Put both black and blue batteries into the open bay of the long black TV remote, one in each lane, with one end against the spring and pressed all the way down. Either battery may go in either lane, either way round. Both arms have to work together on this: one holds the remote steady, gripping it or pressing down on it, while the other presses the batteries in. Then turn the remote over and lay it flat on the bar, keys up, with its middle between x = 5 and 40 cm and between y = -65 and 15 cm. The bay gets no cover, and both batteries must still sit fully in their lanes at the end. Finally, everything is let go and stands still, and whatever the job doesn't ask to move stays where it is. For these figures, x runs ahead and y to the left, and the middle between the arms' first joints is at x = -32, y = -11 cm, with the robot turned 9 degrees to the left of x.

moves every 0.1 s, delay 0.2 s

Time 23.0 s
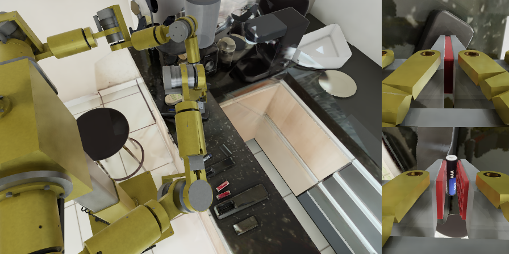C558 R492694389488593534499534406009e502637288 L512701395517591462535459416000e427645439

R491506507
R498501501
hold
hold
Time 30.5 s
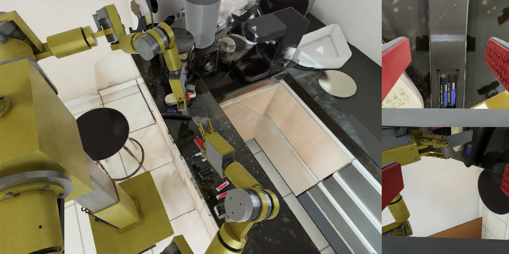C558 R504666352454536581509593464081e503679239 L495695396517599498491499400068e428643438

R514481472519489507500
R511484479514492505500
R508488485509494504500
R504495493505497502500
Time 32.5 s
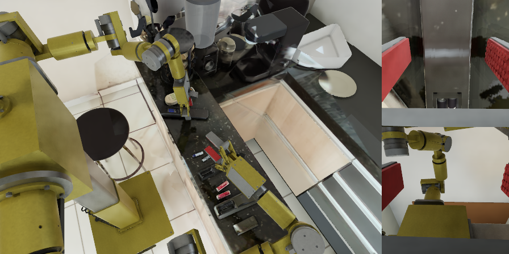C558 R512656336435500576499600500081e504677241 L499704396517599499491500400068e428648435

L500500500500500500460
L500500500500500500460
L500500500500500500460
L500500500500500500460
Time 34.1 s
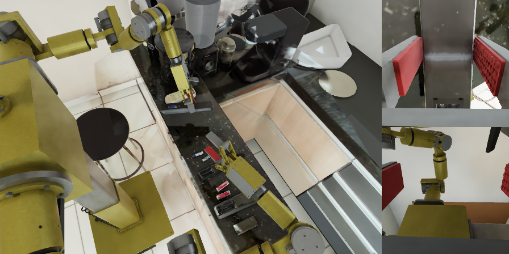C558 R512656336435500576499600500081e504677241 L503681385531589468504465407048e425651440

L506486481477490494490
L506486481476491494490
L506486480476491493490
L506486480477491493490
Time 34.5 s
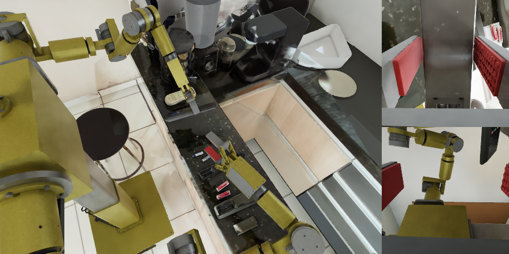C558 R512656336435500576499600500081e504677241 L506674376546569444510433426048e417667443

L505487481477491494490
L505487481477490494490
L505486480477491493490
L505486479477491493490
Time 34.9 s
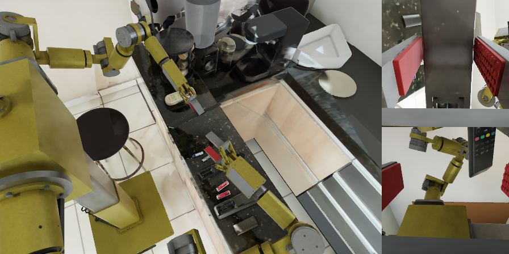C558 R512656336435500576499600500081e504677241 L510667368561544434511413452048e406683439

L505487480478491495490
L506486480479492495490
L504491484484494496490
L502494488488496497490
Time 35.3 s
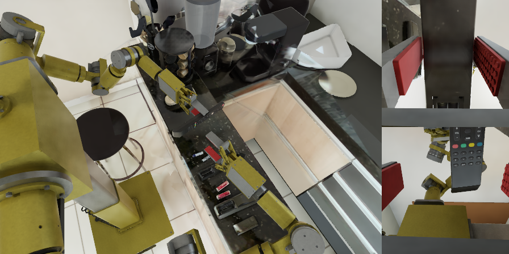C558 R512656336435500576499600500081e504677241 L513660360574513434505401486048e393698425

L501498493494498499490
L500502498e498501503
L500500500e500500506
hold
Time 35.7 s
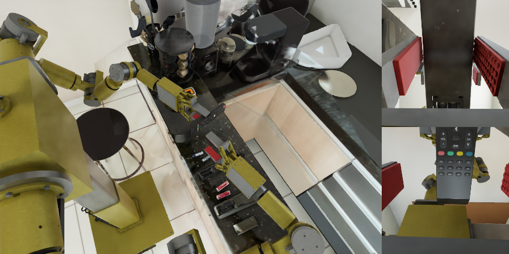C558 R512656336435500576499600500081e504677241 L514657356577501437501400500048e386703415

hold
hold
R494502508500500500489
R488503515500500500489
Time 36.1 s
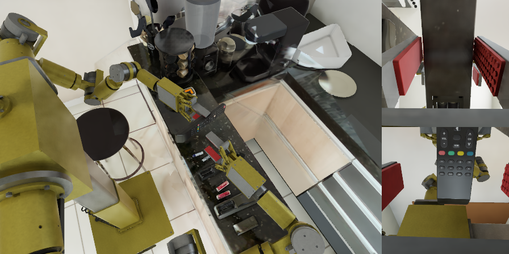C558 R512656336435500576499600500081e503678242 L514658356578501437502400500048e386703416

R485503517500500500492
R485502517
R487501514e490508517
R490501510e491507517
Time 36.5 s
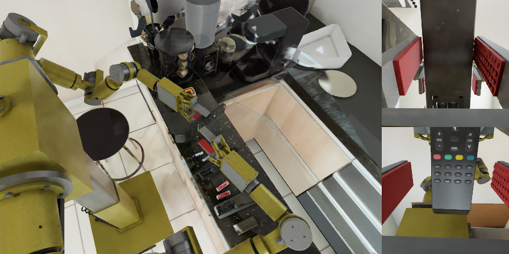C558 R507657342435500576499600499068e501680244 L514658356578501437502400500048e386703416

R492499509
R493500509
R496500505500499500460
R499500501500499500460
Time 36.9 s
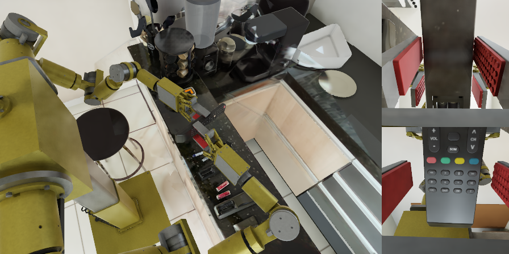C558 R503657347435500576500600499068e498683249 L514658356578501437502400500048e386703416

R500500500500500500460
R500500500500500500460
R500500500500500500460
R500500500500500500460
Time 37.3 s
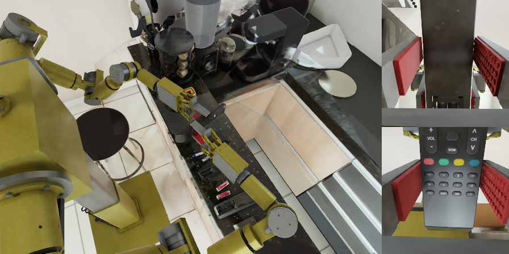C558 R502657348435500576500600499048e497683249 L514657356578501437502400500048e386703416

hold
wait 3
L500500500500500500526
L500500500500500500526
L500500500500500500525
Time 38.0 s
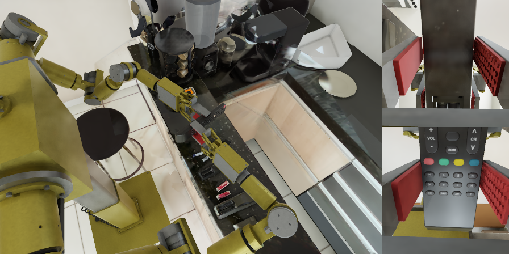C558 R502657348435500576500600499048e497683249 L514657356578501437502400500048e386703416

L500500500500500500510
hold
hold
hold
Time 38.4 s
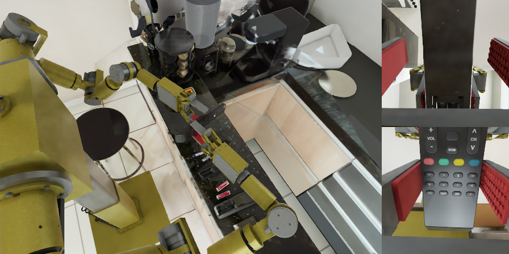C558 R502657348435500576500600499048e497683249 L514657356578501437502400500072e386703416

hold
L490500508
L481500515
R500505504495501496490 L472501524502501501500
R500511508489502493490 L465502531504502502500
R500517510483503490490 L462504534511503504500
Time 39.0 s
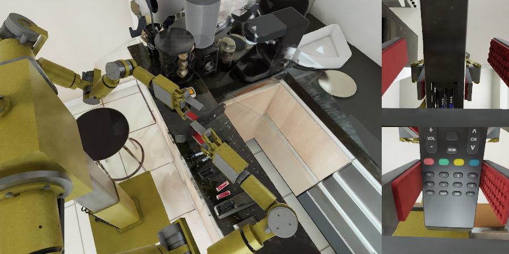C558 R502658348435502576501600497048e498683249 L508657360577501436501400500072e383704420

R500520512479504487490 L460506534517505507500
R500520512478504485490 L460504536519505508500
R501520512478504485490e515474515 L461503536519505508500e522471545
R501520513477503485490e515470521 L461503536520506508500e524466541
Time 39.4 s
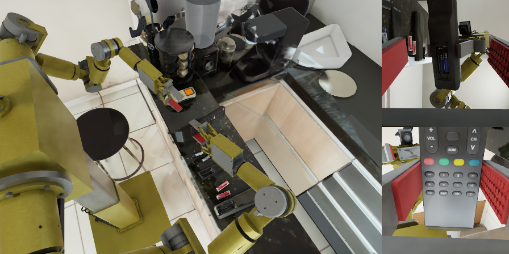C558 R502668353443538573518592465048e504675251 L488660375570525433512403478072e383699440

R500519513477503486490 L461502536520507508500
R501518512478504485490 L464501533518506508500
R501518512478503485490 L467501531517505507500
R501518513477503485490 L474501523513504505500
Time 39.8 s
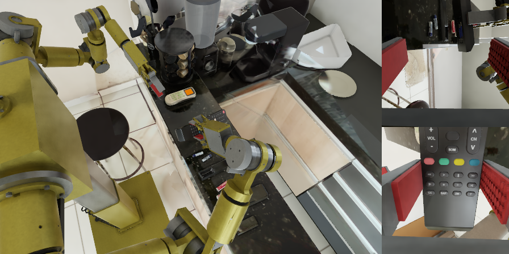C558 R503676358458569559532572438048e509663259 L472662388559550436521415452072e391687456

R500518513477504486490 L483500517509502503500
R500518513477504486490 L492500508504501501500e507493500
R500518513477503485490 L499499502e504500495
R499518513480503487490
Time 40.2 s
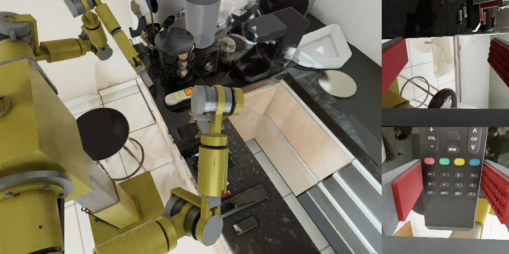C558 R504686363482594527539533414048e507643278 L462663397552564444524426437072e396676464

R499518512482503489490e468462545
R499521508488501493490e476479530
R500523504493501496490
R498523502497500498490
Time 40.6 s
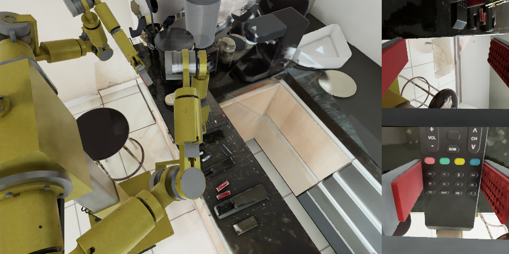C558 R504694368499600502539503408048e498631294 L462663397552564444524426437072e396676463

R498522500
R500513499 Le504500495
R500503500 Le504500495
hold
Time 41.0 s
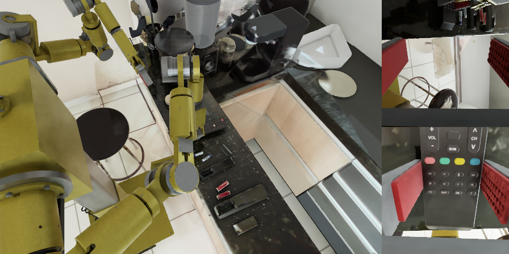C558 R504702368500600499538499408048e495633297 L461663397552564444524426437072e396676463

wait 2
R500501500
R500502500
R500502500
R500502500
R500502500
R500503500
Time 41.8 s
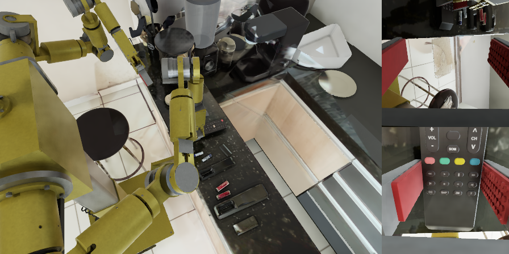C558 R504703368500600499538499408048e495634297 L461663397552564444523426437072e397677462

R500503500
R500502500
R500502500e498507501
R500500500
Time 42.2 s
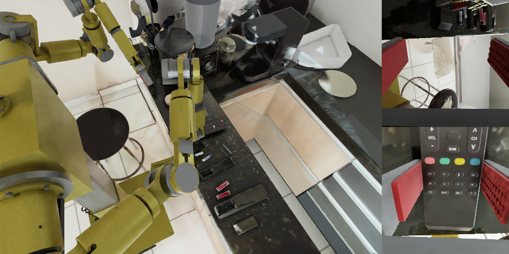C558 R504704368500600499539499408048e495635297 L461663397552564444523426437072e397677462

R500500500
hold
hold
R500500500500500500517
